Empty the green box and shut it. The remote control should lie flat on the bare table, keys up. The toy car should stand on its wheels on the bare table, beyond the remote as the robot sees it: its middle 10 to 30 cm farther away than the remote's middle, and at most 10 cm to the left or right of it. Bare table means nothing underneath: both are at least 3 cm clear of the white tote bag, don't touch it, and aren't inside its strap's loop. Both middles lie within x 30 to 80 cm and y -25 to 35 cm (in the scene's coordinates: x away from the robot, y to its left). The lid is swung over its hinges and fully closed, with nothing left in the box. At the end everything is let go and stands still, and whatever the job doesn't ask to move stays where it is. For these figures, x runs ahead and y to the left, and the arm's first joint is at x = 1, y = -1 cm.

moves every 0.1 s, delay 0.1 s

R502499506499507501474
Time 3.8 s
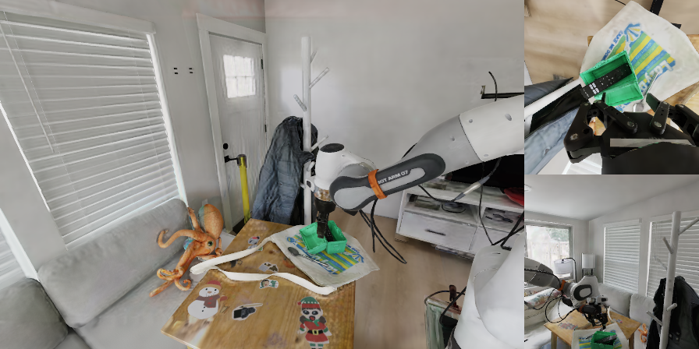C521 R549630430501598520465519408088e636531342

R503499513498515502474
R505498519498521504476
R506499522497525504487
R506499523496526504500
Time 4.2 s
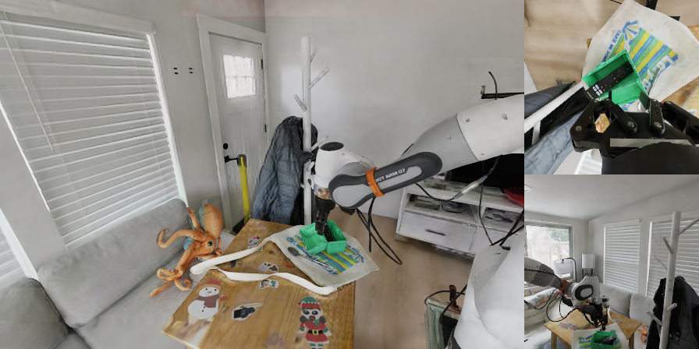C521 R549630432501598520456518412065e635531343

R506498522496527504500
R506498521495527504500
R506498521495527504500
R506498521495527504500
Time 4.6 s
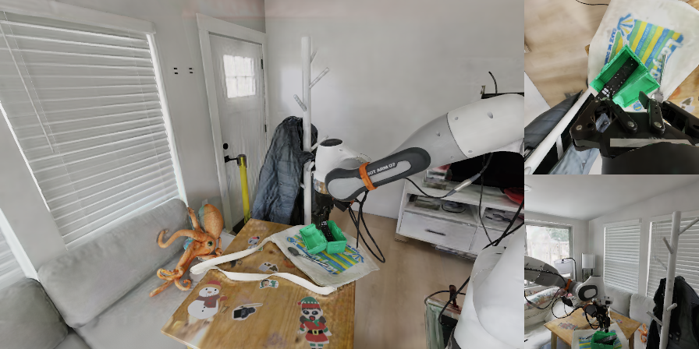C521 R551629439500599517433513427062e632531346

R506498521496527503500
R506498521496527503500
R505498521495527503500
R505498519495526504500
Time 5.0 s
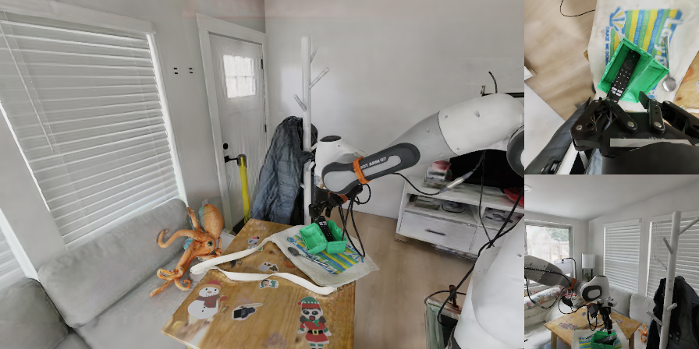C521 R552629445500599515418508444062e629531349

R505498518496523503500
R504499515496520503500
R503499509497514501500
R503499507497512501500
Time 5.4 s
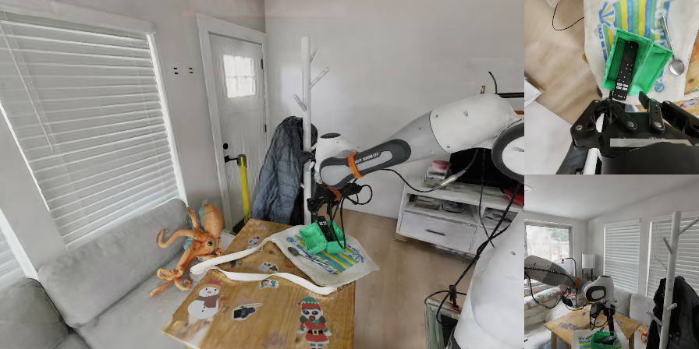C521 R553628451499599512407504464062e627531352

R503499506497512501500
R504498507497512502500
R505498508496513502500
R504499507497511501500
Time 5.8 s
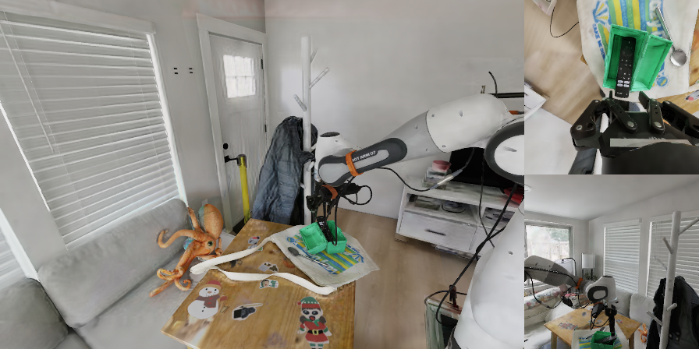C521 R554628454499599511403501475062e625531353

R503499504497508501500
R502500501497505500500
R502500499498504500500
R502500498498503500500
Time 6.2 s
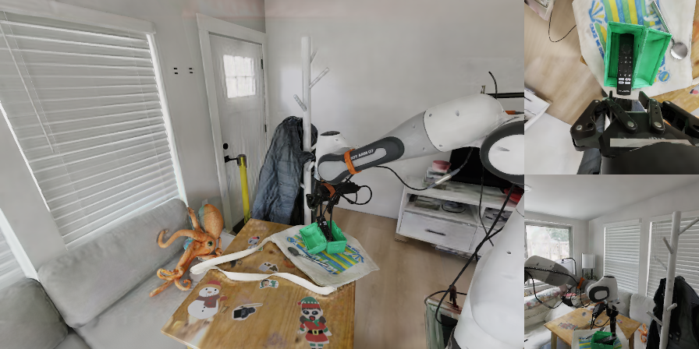C521 R554628455498599510402500481062e625532354

R502499498498502500500
R502499498
hold
hold
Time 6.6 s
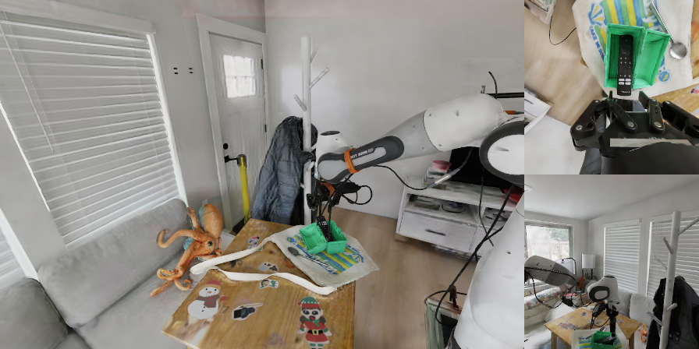C521 R555628455498600509402500482062e625532355

hold
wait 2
R499507501
R498513501
R498517502
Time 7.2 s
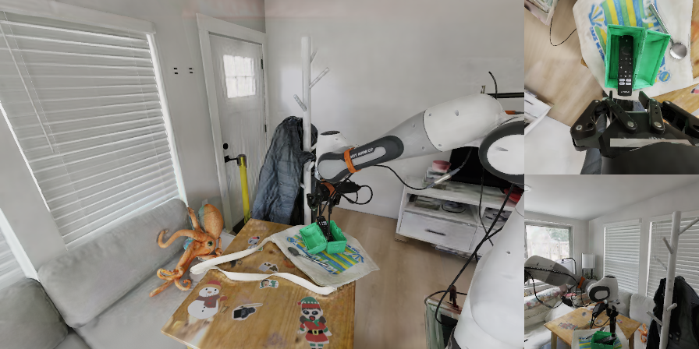C521 R555628455499600508401500483062e624532355

R498514502
R497513503
R497511503
R497511504503500502500
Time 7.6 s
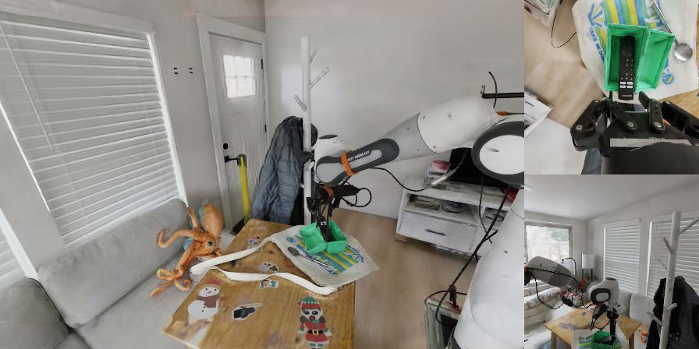C521 R555632455500600506401501483062e623532356

R497512503503500502500
R497513503503500502500
R497513502502500502500
R498510502502500502500
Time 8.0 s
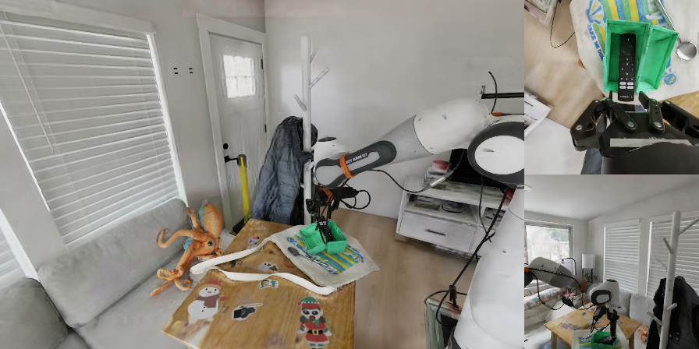C521 R554634455500600506401501483062e622532358

R498506502503500502500
R498504502503500502500
R499503501503500502500
R499502501503500502500
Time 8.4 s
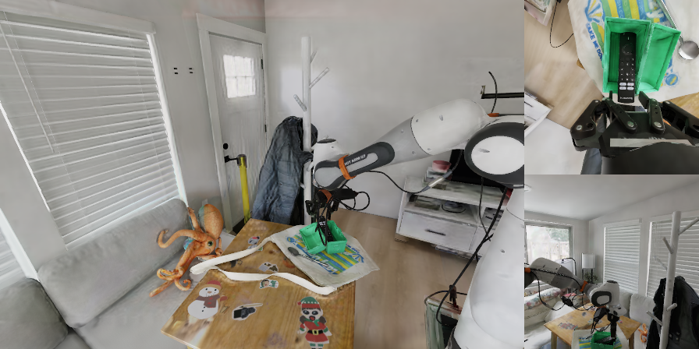C521 R554636455500600506401501483062e621533358

R500502500
hold
R501499498
R501498498
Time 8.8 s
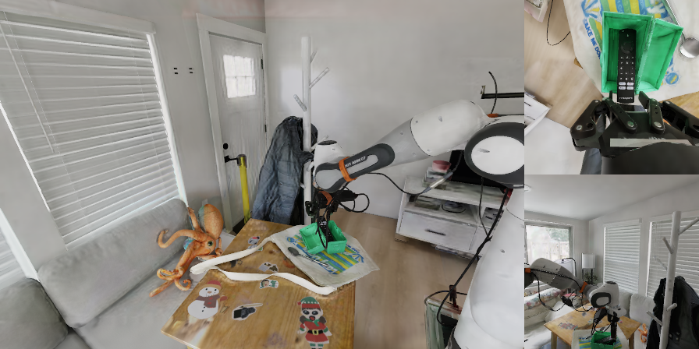C521 R554637456499600508401500483062e621533358

R502497498
R502497499
R502498500
hold
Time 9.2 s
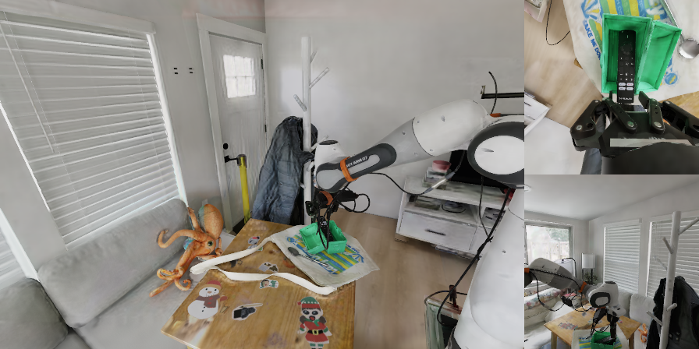C521 R554636456498600509401500483062e622532358

hold
hold
hold
R500501501500500500460
R500501501500500500460
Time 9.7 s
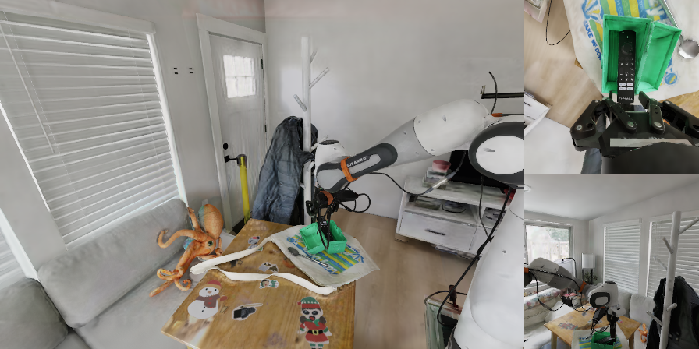C521 R554636456498600509401500483062e622532357

R500501501500500500460
R500501501500500500460
R500501501500500500462
R500501501500500500463
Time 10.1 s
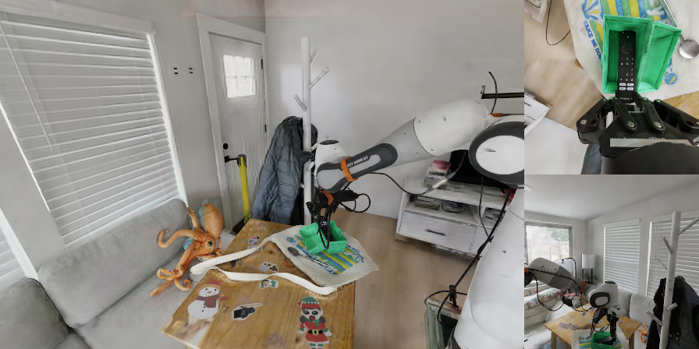C521 R554636456498600509401500483037e622532357

R500501501500500500463
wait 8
R499481505498500499490
R498462509496499499490
R498441510491499498490
R498427509487499498490
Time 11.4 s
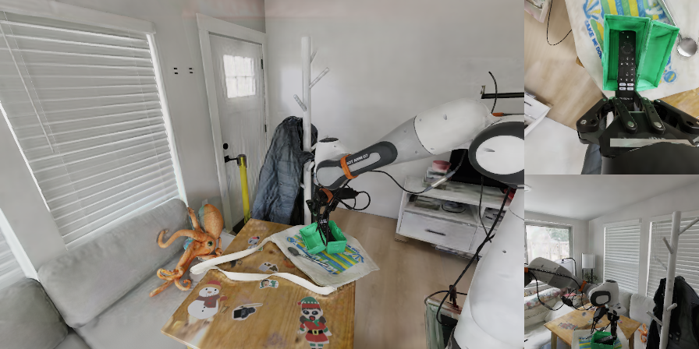C521 R554632457499600508401500484037e622532357

R490437493484499498490
R482452477482499498490
R478471469483498498490
R474487461486498499490
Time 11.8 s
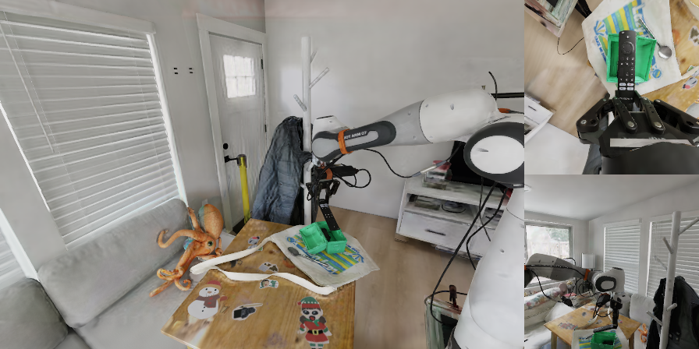C521 R554615456501600497401501485037e621533359

R472497456490498500490
R472502451492499500490
R478501456493500500490
R481502453493501500490
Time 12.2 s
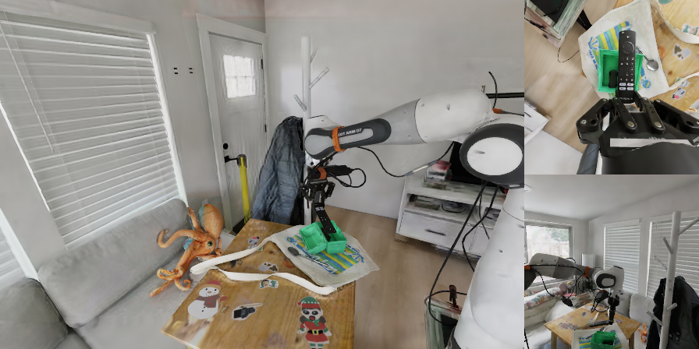C521 R548615448502599490401501483037e619533359

R483502449493501500490
R482502444493501500490
R486499450494501501490
R485498448494501501490
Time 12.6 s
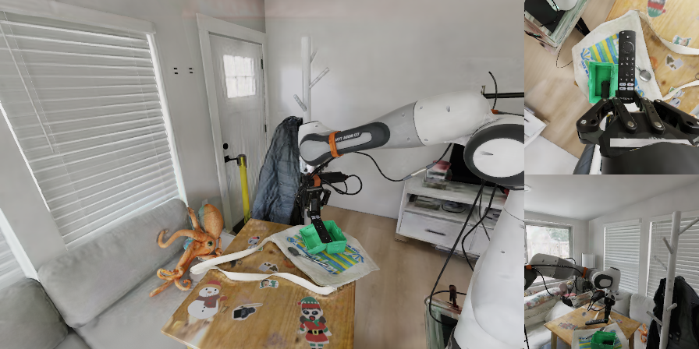C521 R542619437504599486401502484037e619533358

R485498447494501501490
R483500443494501501490
R486499451495501501490
R485500451495501501490
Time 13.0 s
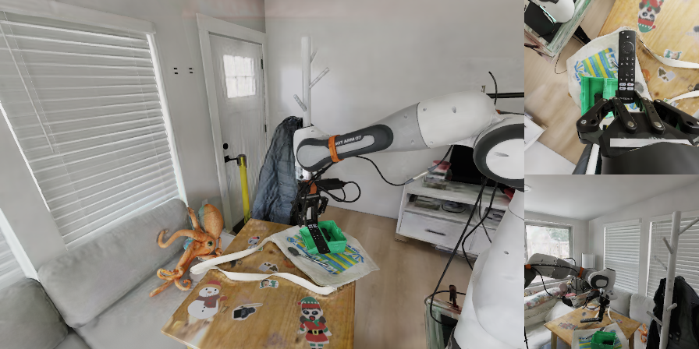C521 R537621425505598482401502484037e619532355

R484500450495502502490
R481502446495502502490
R484500454496501502490
R483501454496501502490
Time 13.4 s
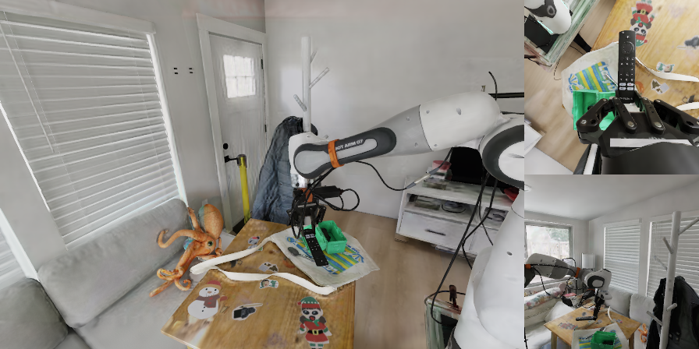C521 R532624414506598479401502484037e620532353

R482501452496502502490
R480502448496502502490
R484500456496502502490
R484500454496501502490
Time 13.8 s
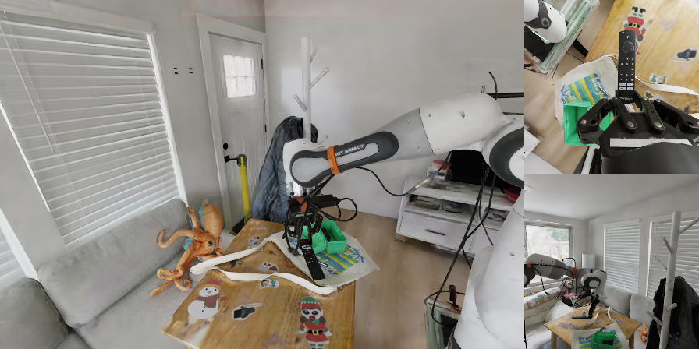C521 R527626403506597477401503485037e620532351

R483500453496502503490
R481501449495502503490
R484500456496502502490
R484500454496501502490
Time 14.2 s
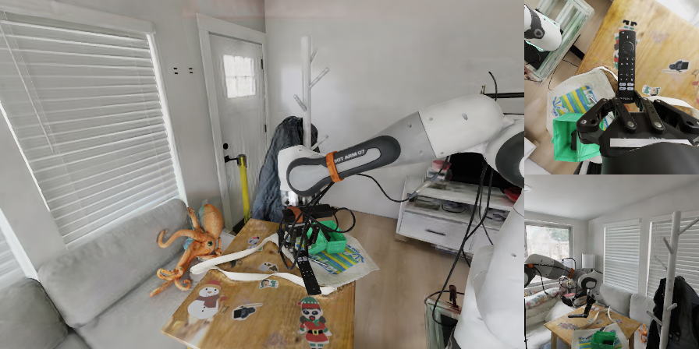C521 R522629392506596474401502485037e619532350

R483501453496501502490
R480502449495502502490
R484501456495502501490
R484506457495502501490
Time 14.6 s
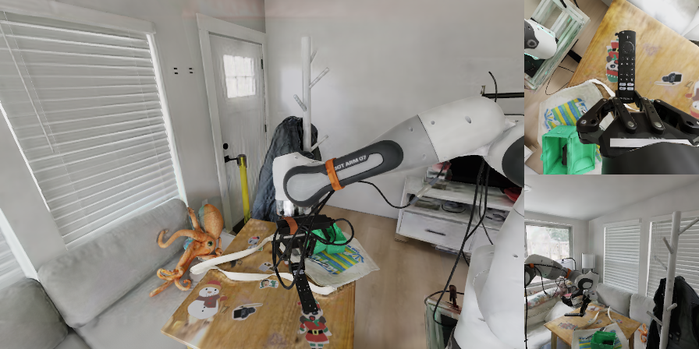C521 R518631381505596472401501486037e618532349

R483512458495502501490
R481518456495502501490
R484515463495501501490
R488520472496501501490
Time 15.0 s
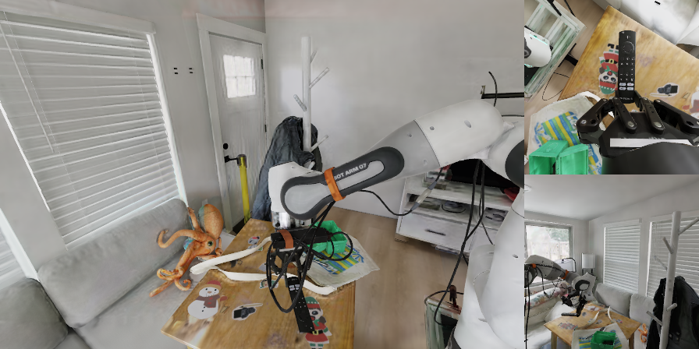C521 R514636371505595470401501486037e617532348

R491522481496501501490
R494523486497501501490
R495521487497501501490
R495517487497501501490
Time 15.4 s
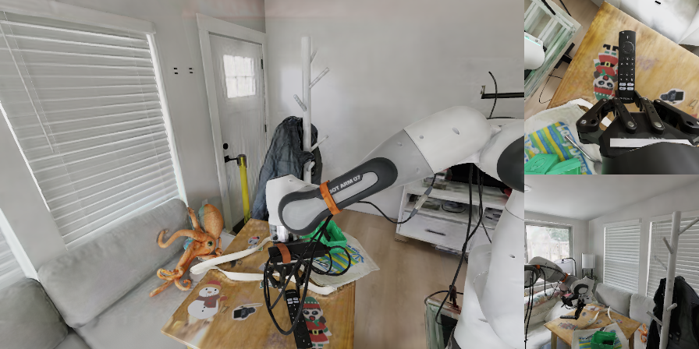C521 R513643368505595470401501487037e614533350

R494512487497500501490
R494508487497500501490
R494503487497500502490
R495502488497500502490
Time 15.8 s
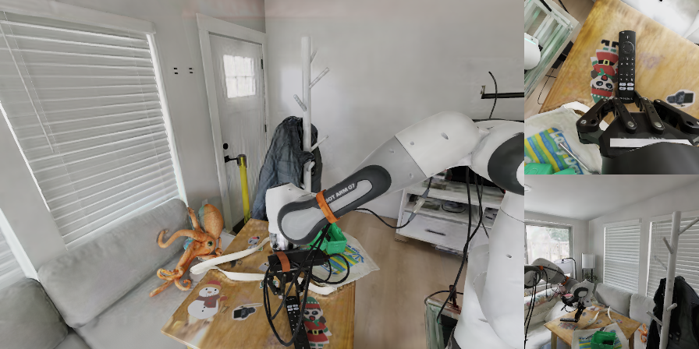C521 R513649368506595470401502488037e611533351

R495502488497500502490
R496503488497500502490
R496505488497499502490
R496503488497499502490
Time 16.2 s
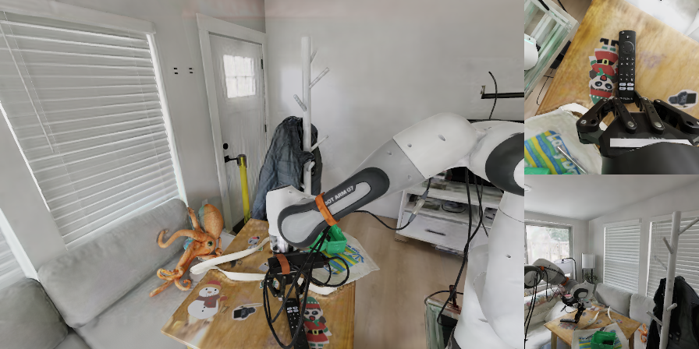C521 R512651368505595469401502488037e611534351

R496502489497499501490
R496501489497499501490
R496500489497499501490
R496500489497499501490
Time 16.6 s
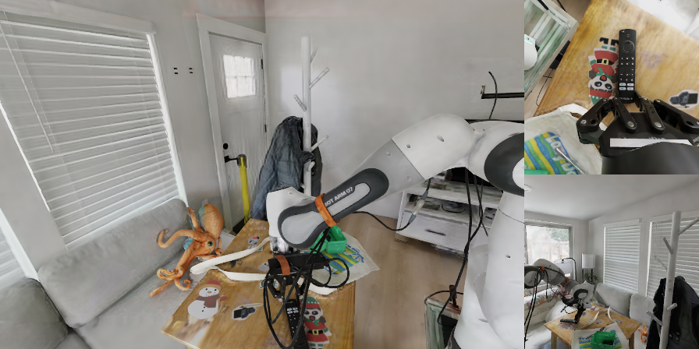C521 R512651368505595469401502488037e610534351

R496500489497499501490
R496499490498499502490
R497498494
R498497497
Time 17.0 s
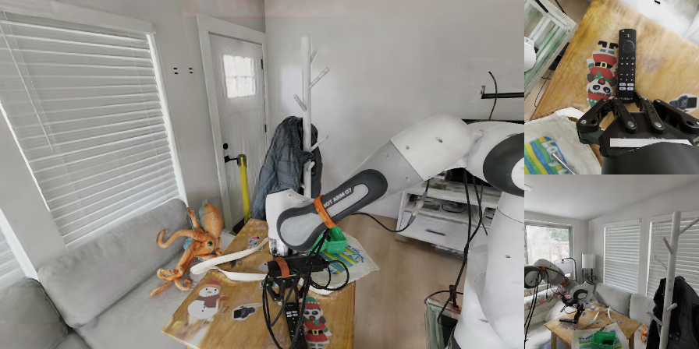C521 R512652365505594467401501488037e610534351

R500497500
R501497501
R501498501
R501498501
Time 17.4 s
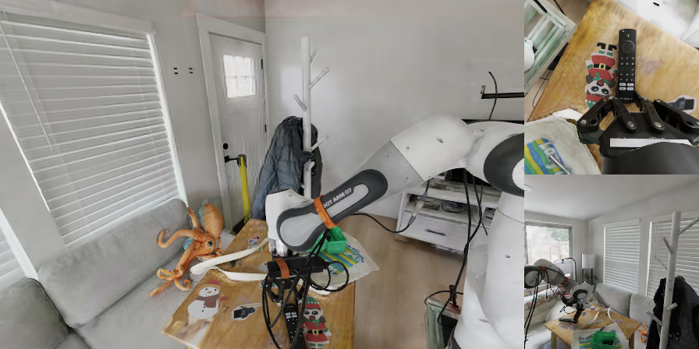C521 R511652365504594467401500487037e610534351

R501498501
R501498501
R501498501
R501498500
R502499499
R502499499
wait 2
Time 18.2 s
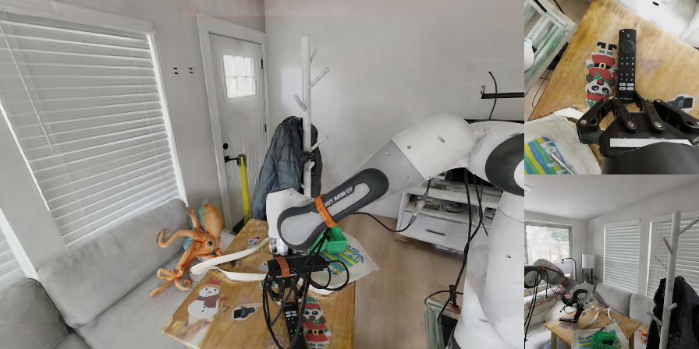C521 R511651365503594467401499488037e610534351

hold
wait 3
R500499500499500499517
R500498500499500499517
R499483504499500499517
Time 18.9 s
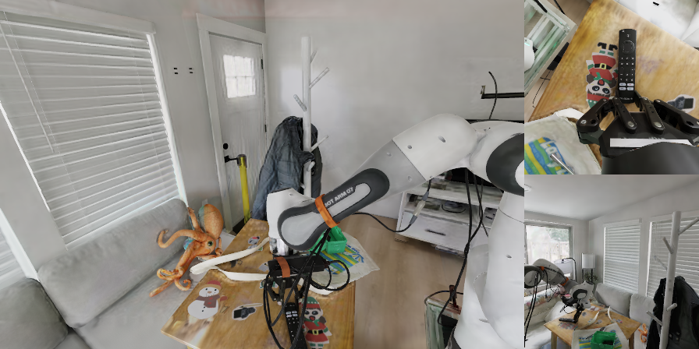C521 R511651365504594467401499488041e611533351

R499468507500500499510
R502447507
R505432506
R514441516502500499500
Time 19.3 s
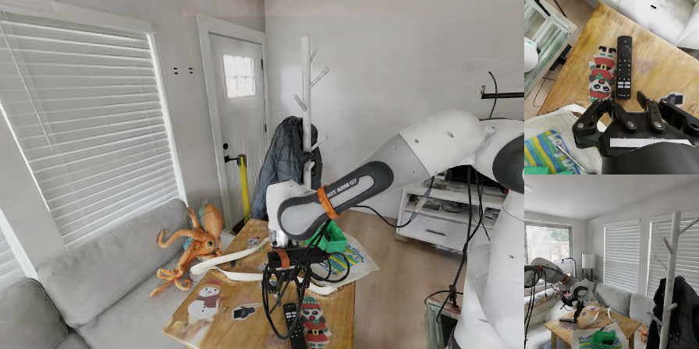C521 R511643366503594467401498487054e613533350

R521457527504501498500
R528474538506501497500
R524489532505501496500
R525497535505500497500
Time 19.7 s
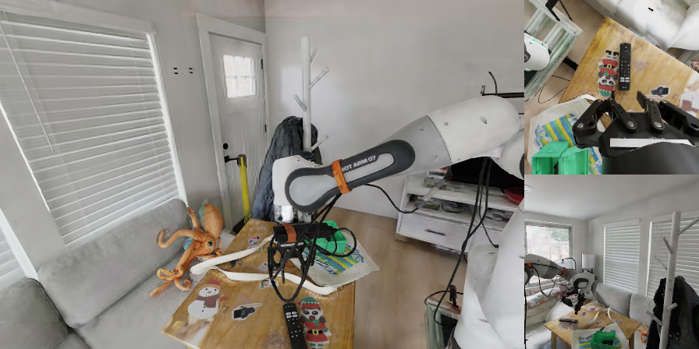C521 R515629371501595469401497488054e621531346

R527502537505500497500
R532504542506499497500
R527503535505499497500
R528502536505499497500
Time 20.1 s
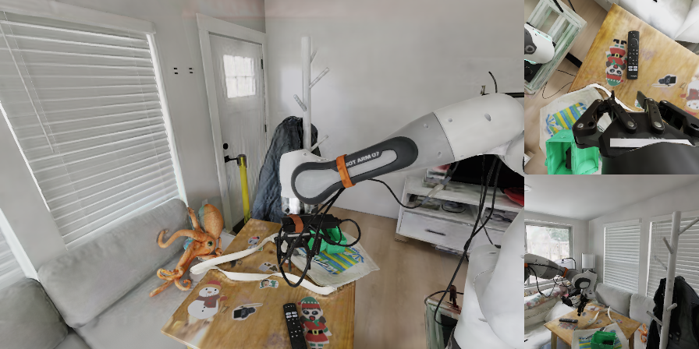C521 R521628381501596472401497489054e624531346

R529502537506500498500
R533502542506500498500
R527502534505500498500
R527502536506499498500
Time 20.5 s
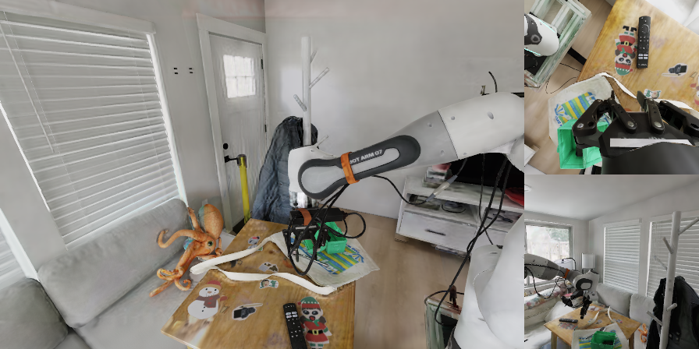C521 R528628391501597475401498489054e626531346

R527503538507499498500
R530503543508499498500
R524503536506500499500
R525503538507500499500
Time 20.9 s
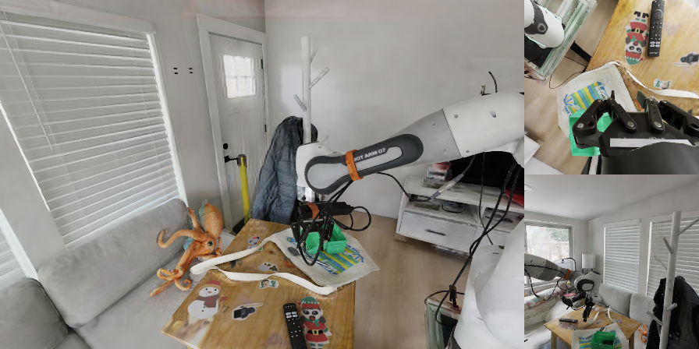C521 R535628400501598479401499489054e629531345

R525503541507500499500
R528503546508500499500
R523503538507500499500
R524503539507499499500
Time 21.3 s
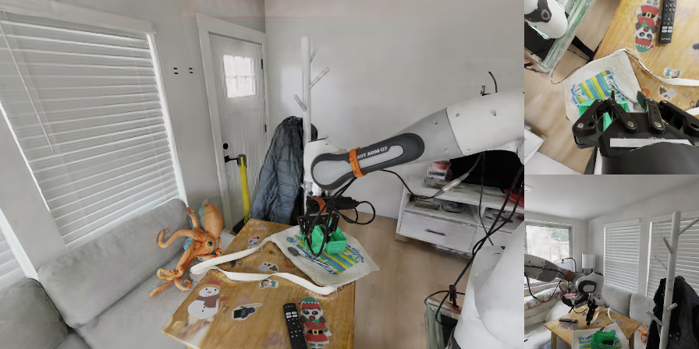C521 R541628410500598483401499490054e630531345

R525503540507499499500
R528503545508499499500
R523503538507500499500
R525503539507500499500
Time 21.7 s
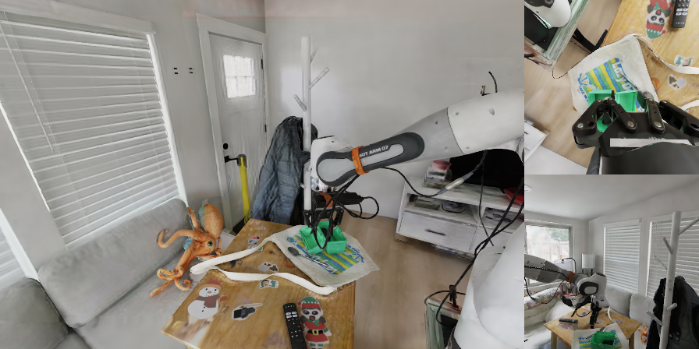C521 R548628419499599486401498490054e631531346

R526503541507500498500
R529503545508499498500
R524503538507499498500
R524504539507500498500
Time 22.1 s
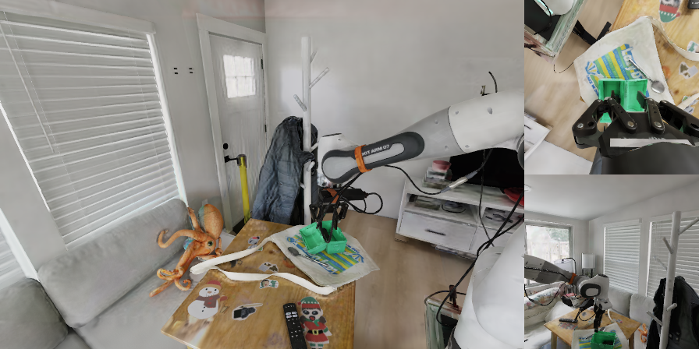C521 R554628429499600491401498490054e632531346

R522505539507500498500
R522505539507500498500
R521506537506499498500
R517506531505499497500
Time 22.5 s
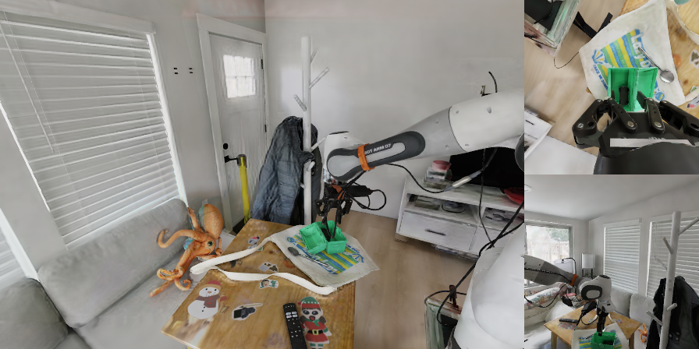C521 R560627437497600495400497491054e632531347

R512511526504499497500
R509515522504499497500
R507517520504499497500
R507517518503499496500
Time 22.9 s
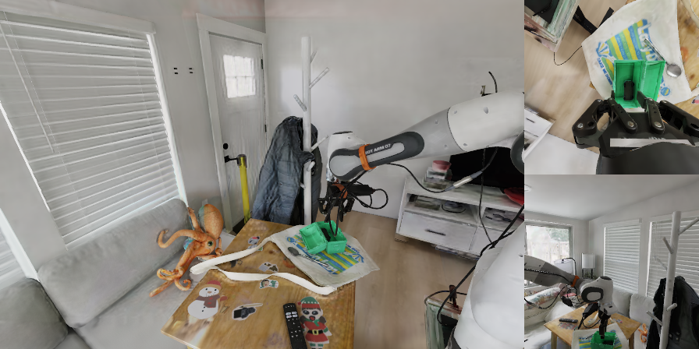C521 R563628441497600497400497491054e632531348

R507516517503499496500
R507515517503499497500
R508515517503499497500
R508514517503499497500
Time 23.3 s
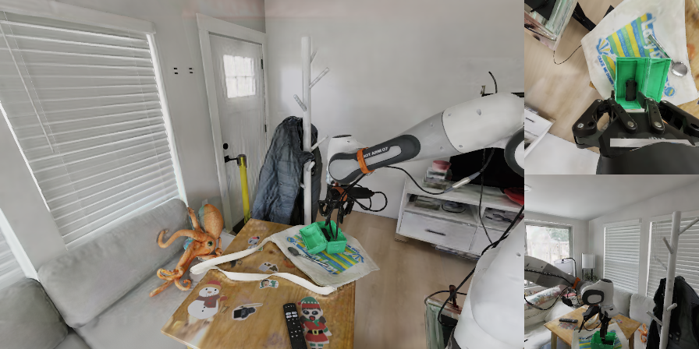C521 R564632443497600497401497490054e631531349

R507511515503500497500
R506508514503500497500
R505506513503499497500
R504505513503499497500
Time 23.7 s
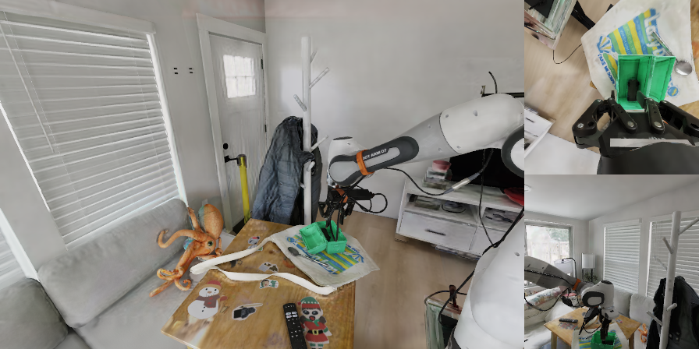C521 R564633444497600497400497491054e631531350

R505505513503499497500
R504505511502500497500
R502504507
R499502504
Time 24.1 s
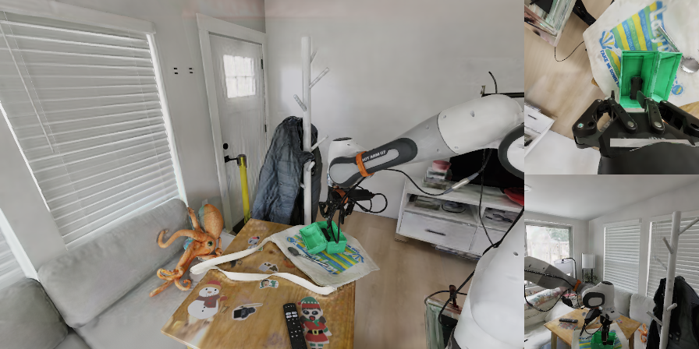C521 R566634446499600499400499490054e630531350

R497499502
R497497502
R499497501
hold
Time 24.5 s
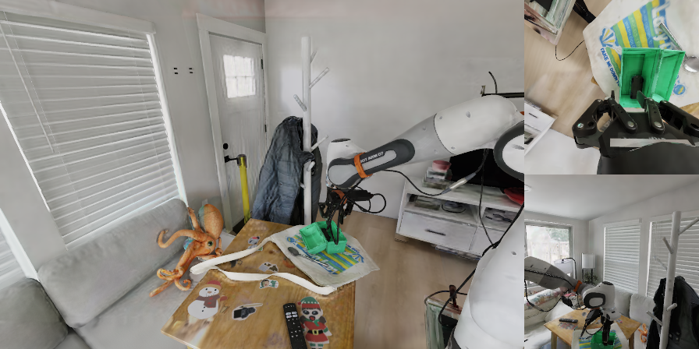C521 R565635447500600500401500490054e629531351

hold
hold
hold
R500500498
R500500498
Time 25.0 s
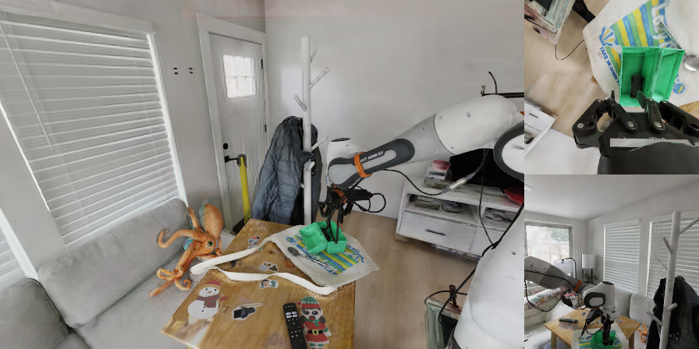C521 R565635447500600500400500490054e629531351

R500500498
R501500498
hold
hold
hold
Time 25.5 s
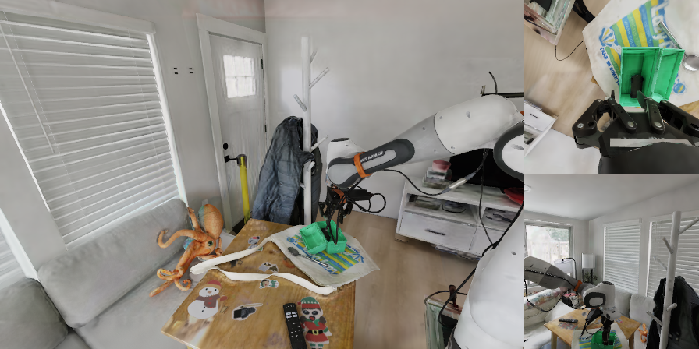C521 R565635447500600500400500490054e629531351

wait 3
R499508500
R499516501
R499523502
R499526502
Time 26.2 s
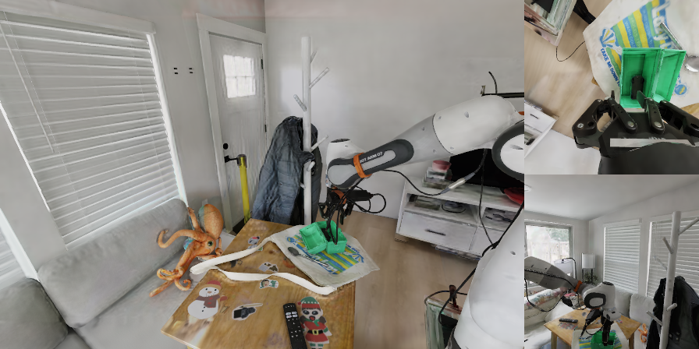C521 R566636447501600499400501490054e628531352

R498525504
R498518504502499502500
R498515504502499502500
R498512503502499503500
